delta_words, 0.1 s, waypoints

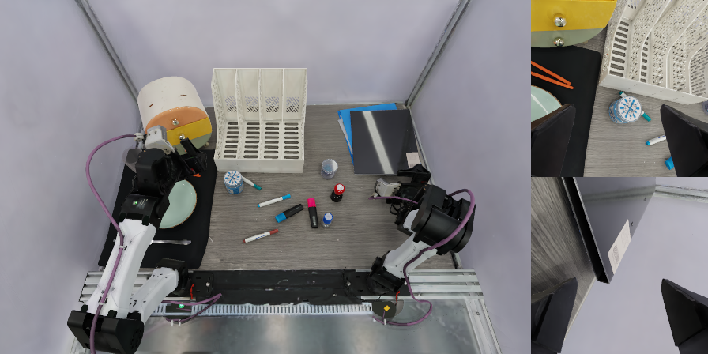R 488 903 507, 8 34 94, 4 -94 33, 89. L -247 702 467, 8 38 92, 93 -36 7, 89. Camera 963, -3 87 50, 100 3 0

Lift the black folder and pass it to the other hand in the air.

R down 16 away 5 tipaway 1 ccw 1 tipright 1
